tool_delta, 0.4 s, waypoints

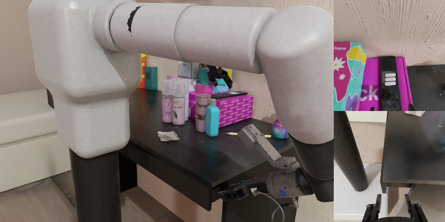R 162 424 656, -54 55 64, 76 0 64, 43. L 226 247 1158, 46 82 35, 61 0 -79, 66. Camera 411, 0 30 95, 100 0 0

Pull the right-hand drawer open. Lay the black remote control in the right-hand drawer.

R495488503499500500499 L503501506500500500500
